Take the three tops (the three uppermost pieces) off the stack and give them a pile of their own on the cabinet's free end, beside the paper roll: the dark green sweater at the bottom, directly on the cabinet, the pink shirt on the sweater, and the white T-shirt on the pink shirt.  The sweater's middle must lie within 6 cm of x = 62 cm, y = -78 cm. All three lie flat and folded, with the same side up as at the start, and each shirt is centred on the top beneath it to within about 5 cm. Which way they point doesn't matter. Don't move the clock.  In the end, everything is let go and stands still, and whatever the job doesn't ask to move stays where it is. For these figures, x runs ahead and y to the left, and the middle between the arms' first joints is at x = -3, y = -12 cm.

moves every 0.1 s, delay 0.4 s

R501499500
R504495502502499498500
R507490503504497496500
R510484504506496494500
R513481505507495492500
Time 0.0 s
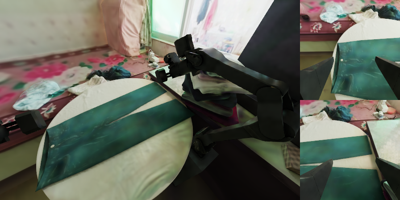C544 R523571372461564566586500551086 L390573295461566564585499552087

R517477505508494490500
R520474505509493488500
R522472504510492486500
R524470502510492485500
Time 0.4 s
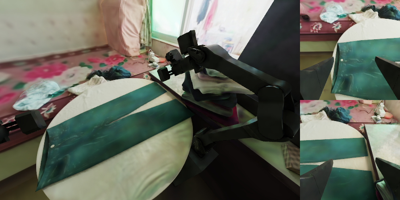C544 R527565374463563569583488555086 L390573295461566564585499552087

R525469500511492484500
R526468498512492483500
R527469497511492482500
R527470494511491481500
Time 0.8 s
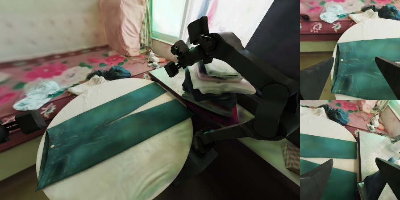C544 R537554375468561573572466561086 L390573295461566564585499552087

R526470492511492480500
R525471490510492480500
R523474489509493481500
R522476488509493481500
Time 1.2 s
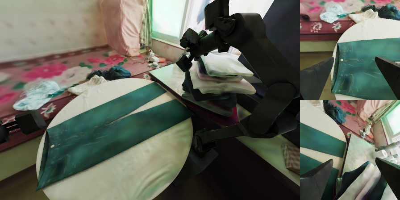C544 R548541374473557578552441561086 L390573295461566564585499552087

R519478487508494482500
R517480487507494483500
R514484488505495485500
R512487489505496487500
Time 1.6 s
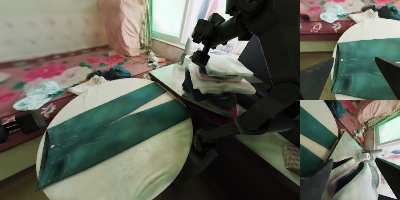C544 R556532370480554582531424558086 L390573295461566564585499552087

R509490491504497490500
R507492493503498493500
R503494495502498496500
R501498498
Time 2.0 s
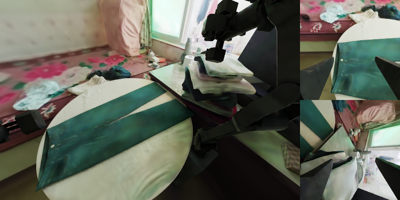C544 R562526365485552584509416554086 L390573295461566564585499552087

hold
hold
hold
hold
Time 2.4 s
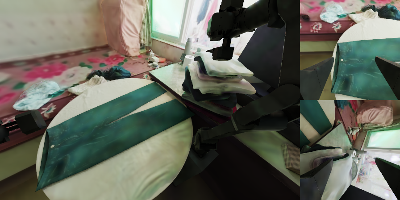C544 R564523363486551585503414551086 L390573295461566564585499552087

R503500500500501499500
R511504500499503498500
R523508499498507497500
R533513497496509496500
R539515494495511495500
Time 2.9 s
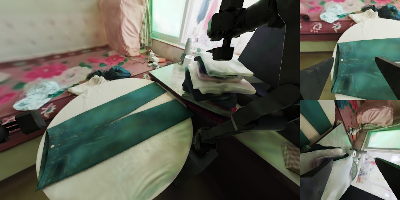C544 R565524363487551585503414552086 L390573295461566564585499552087

R543518491494512496500
R544518487495513496500
R541517484495512497500
R536516483495511498500
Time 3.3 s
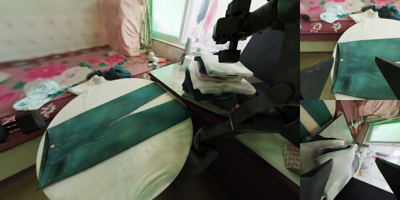C544 R579529361502556583505417556086 L390573295461566564585499552087

R531514484496509499500
R523511486497507499500
R514506491498505499500
R505502496
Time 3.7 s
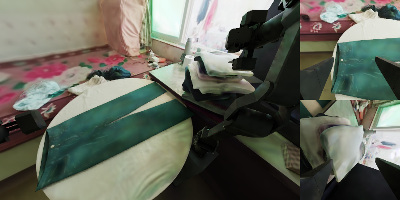C544 R594535355516561578512421560086 L390573295461566564585499552087

hold
hold
hold
hold
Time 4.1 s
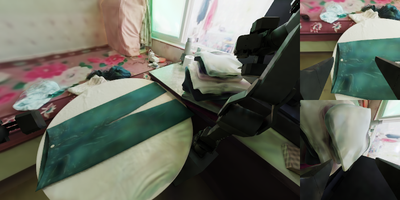C544 R600538351522563575515422561086 L390573295461566564585499552087

hold
R502505504499498500460
R503509507498497500460
R503510507497497500462
R503509506497497500484
R503508505498498500505
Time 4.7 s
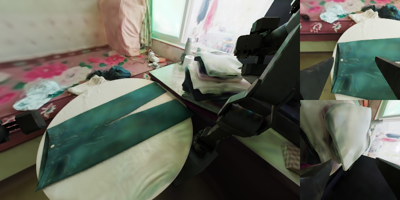C544 R600539352521564574515423562061 L390573295461566564585499552087

R503507505498498500500
R502506505498498500500
R502505505499497499500
R502505505499497499500
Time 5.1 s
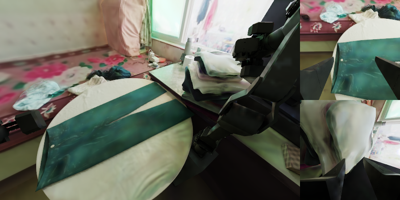C544 R601542354518566573512425565034 L390573295461566564585499552087

R502505505
R501504504498498500500
R501503504
R501502504
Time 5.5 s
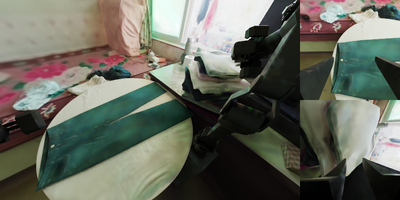C544 R602544356516567572510426567032 L390573295461566564585499552087

R501502503499499500500
R500502503
R500500503499498500500
R500501504
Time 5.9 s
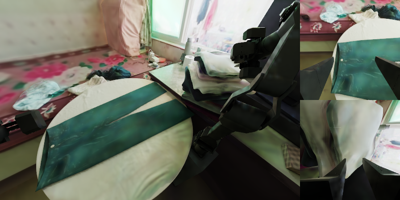C544 R603546358515569571508427568032 L390573295461566564585499552087

R501501504499498499500
R500501505499498500500
R500501505499498500500
R500501504499498500500
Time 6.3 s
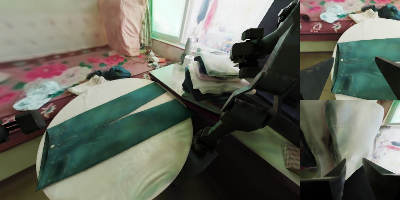C544 R603546359513570571507428569032 L390573295461566564585499552087

R500501504499498499500
R500500503
hold
hold
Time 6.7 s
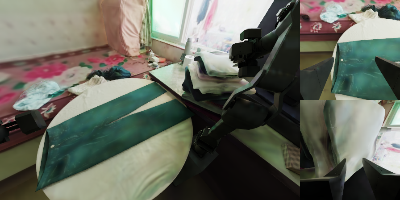C544 R603547361512571570505429571032 L390573295461566564585499552087

hold
hold
R500500500500500500467
R500500501500499501467
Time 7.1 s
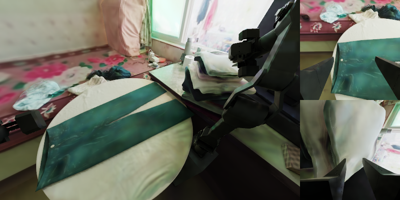C544 R603547361511571570504430571032 L390573295461566564585499552087

R500500500500500500482
R500500500500500500493
R499500500500500500493
R500499500500500500493
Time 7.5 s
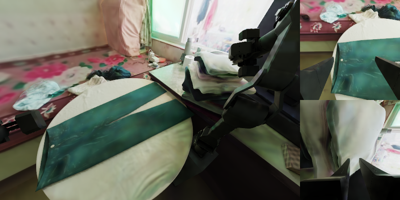C544 R603547362511571570504430571008 L390573295461566564585499552087

hold
hold
hold
hold
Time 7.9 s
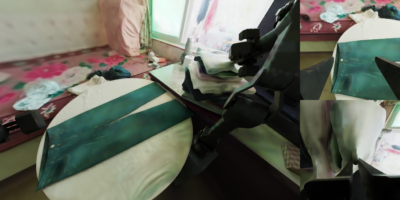C544 R603547362511571570504430571008 L390573295461566564585499552087

hold
R501498502502500500493
R504491507505501499493
R507481513510503497493
R509470519515504496493
R510461522519505496493
R509452523522504495493
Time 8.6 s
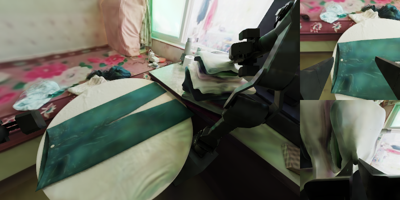C544 R603546363512569571504428569008 L390573295461566564585499552087

R506445522525504496493
R503439518526503496493
R499436514527501497493
R496436509527500498493
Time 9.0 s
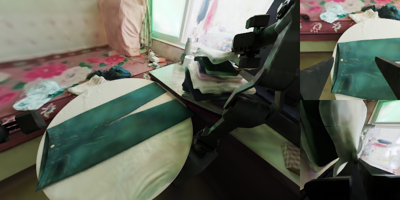C544 R608529372521545587502411546008 L390573295461566564585499552087

R493440504525499499493
R490445499523498499493
R490454497519497498493
R492466497514498499493
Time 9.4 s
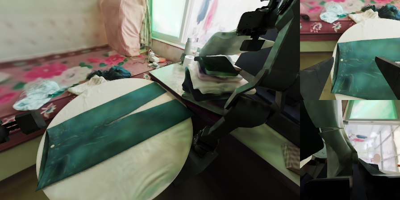C544 R608507378524514596499401515007 L390573295461566564585499552087

R494478496509498499493
R497491498504499500493
R500498499
hold
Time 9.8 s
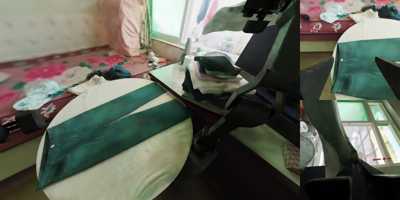C544 R605488378521487597497401487007 L390573295461566564585499552087

hold
hold
hold
hold
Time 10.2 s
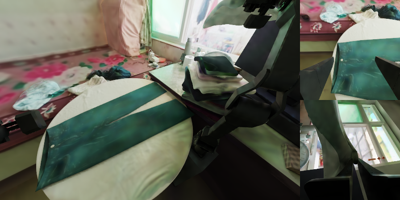C544 R604487378521485597497401485007 L390573295461566564585499552087

R499500502
R499504509500499500493
R498507518500497500493
R497513529500496500493
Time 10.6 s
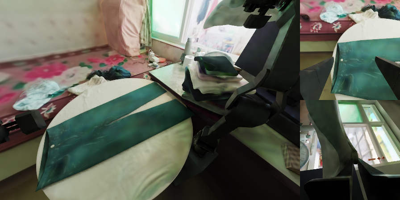C544 R604486378521485597497401485007 L390573295461566564585499552087

R493518538500495500493
R488523544500494500493
R482529549500493500493
R474535553500492500493
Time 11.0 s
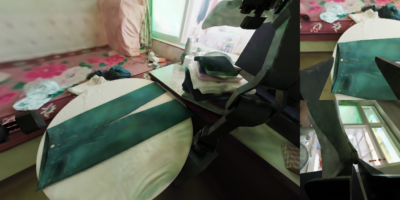C544 R603489384517485597498401485007 L390573295461566564585499552087

R465541556500492500493
R456546554500491500493
R446551550500491500493
R436555544500490500493
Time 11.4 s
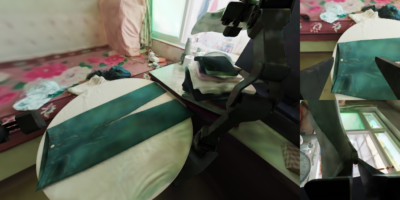C544 R596501404508485599499401485007 L390573295461566564585499552087

R429559535500490500493
R424562525500489500493
R421562514500489500493
R420563504500490500493
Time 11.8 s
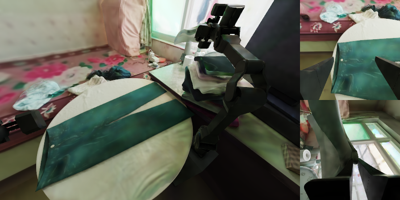C544 R575521424495485599501401485007 L390573295461566564585499552087

R422562492500490500493
R426559482500490501493
R432555475500491501493
R439551469500491500493
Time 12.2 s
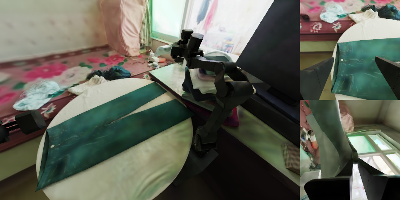C544 R539550431479486597504401486007 L390573295461566564585499552087

R448546465500492500493
R456540464500493500493
R464534466500494500493
R472527469500495500493
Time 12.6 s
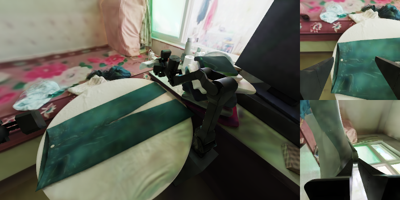C544 R514570422468486594506401487007 L390573295461566564585499552087

R480521474500496500493
R486515480500497500493
R492509488
R497503496
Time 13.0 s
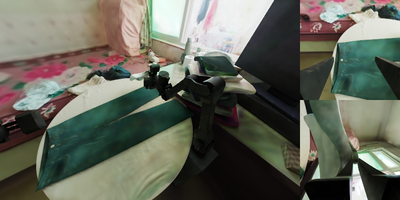C544 R499584408459486590507401487007 L390573295461566564585499552087

hold
hold
hold
hold
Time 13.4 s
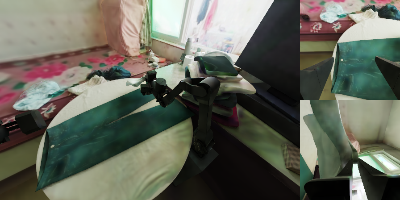C544 R495588403457486589507401487007 L390573295461566564585499552087

R500501500500499499493
R499505501497499498493
R498512502494499496493
R496518502491499494493
R496523502489499493493
R497526501487499492493
R498530499485499490493
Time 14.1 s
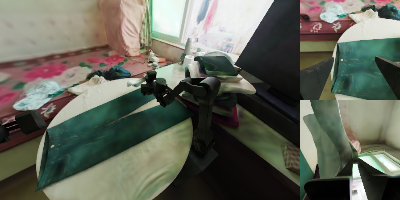C544 R495590403456490589504400491007 L390573295461566564585499552087

R500533496483499490493
R502535494483499489493
R504535491482500489493
R506533488482500489493
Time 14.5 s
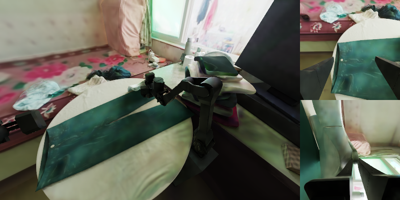C544 R494600403455511589493401508007 L390573295461566564585499552087

R509531486483500489493
R510528485484499490493
R510525485485500491493
R510521486487500492493
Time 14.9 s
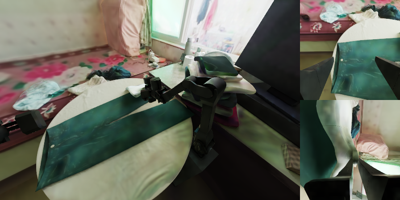C544 R495614400458539582479408532007 L390573295461566564585499552087

R509517487489500493493
R507512490492500495493
R505507493495500497493
R502503497
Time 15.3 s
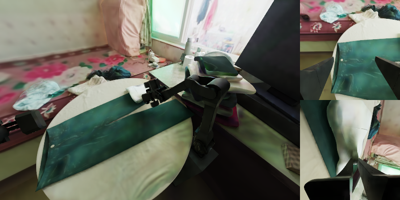C544 R499623394464559572468420550007 L390573295461566564585499552087

hold
hold
R500502499
R500502499
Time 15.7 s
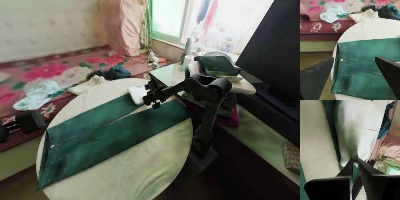C544 R501626391467566568464425556007 L390573295461566564585499552087

R500502499
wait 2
R501499498500500500527
R501496497500500500527
R503494495500501500523
R505491492
R504494495
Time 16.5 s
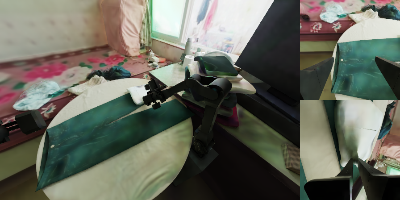C544 R501626391467566567464425556021 L390573295461566564585499552087

R501498498
hold
hold
hold
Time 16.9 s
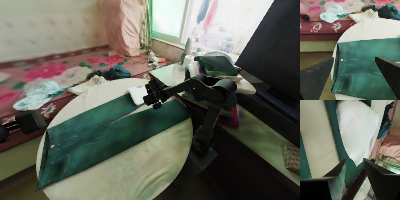C544 R502623388468566568464425556034 L390573295461566564585499552087

hold
R501498501
R505492506
R510483511500502500500
R515474515500503500500
R521466518500504500500
R527459519500505500500
R534452518500506500500
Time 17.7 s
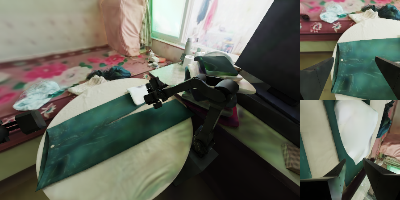C544 R504621390468566568465425557034 L390573295461566564585499552087

R540448514500506500500
R546443509500507500500
R550440501500507501500
R552438493500507501500
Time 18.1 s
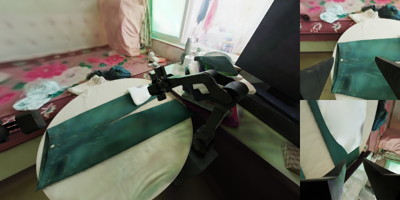C544 R515605398474567570470426559034 L390573295461566564585499552087

R553439484500507500500
R552442476500507500500
R550445468500507500500
R545450462500507500500
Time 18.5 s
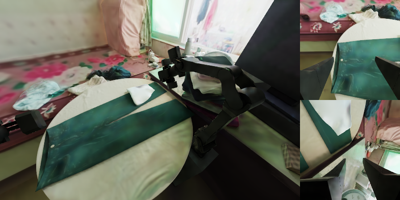C544 R535581399480566572477425562034 L390573295461566564585499552087

R539456458500507500500
R533462456501506500500
R526469456501505500500
R520475460501504500500
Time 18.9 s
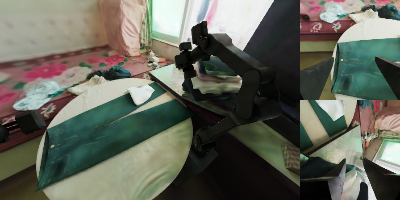C544 R555559387488566574484425564034 L390573295461566564585499552087

R515482466500504500500
R509487475
R504493485
R501497494
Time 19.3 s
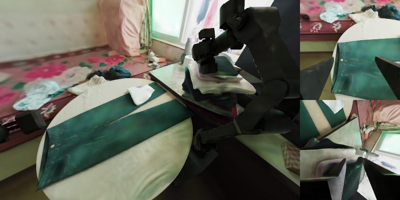C544 R566544368494565575489425565034 L390573295461566564585499552087

hold
hold
hold
hold
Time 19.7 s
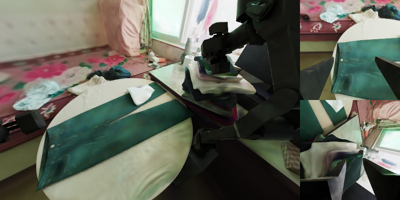C544 R568541363495565575490425565034 L390573295461566564585499552087

hold
R504501499500502500500
R513504499499504500500
R526508498499507501500
R535510496499508501500
R540511493499510501500
R541510490500511501500
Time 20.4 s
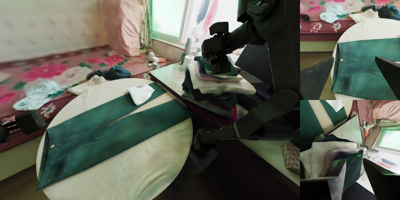C544 R570542363497566575492425565034 L390573295461566564585499552087

R537509489501510502500
R529507489501508502500
R517504492501505501500
R507502497
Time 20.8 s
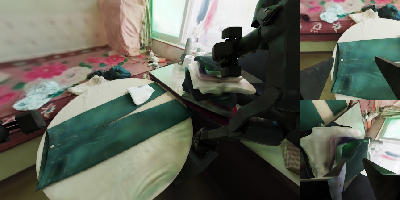C544 R586546360506566574502425566034 L390573295461566564585499552087

hold
hold
hold
hold
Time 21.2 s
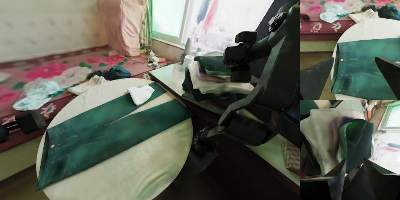C544 R594548356511565575509424565034 L390573295461566564585499552087

R500504502499499500500
R501508505
R502509505498499500500
R502508505
R501508505498500500500
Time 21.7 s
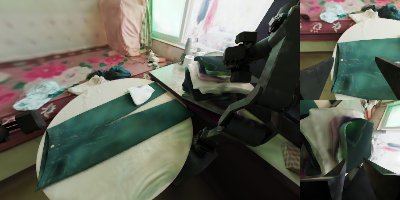C544 R594548357510566575509425565034 L390573295461566564585499552087

R501508505
R501506504498500500500
R501505504
R501504504
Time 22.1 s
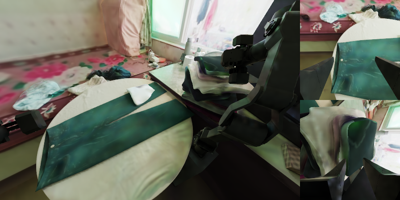C544 R594552359509567574507426567034 L390573295461566564585499552087

R501503505499499500500
R501503505
R501503504
R501503503
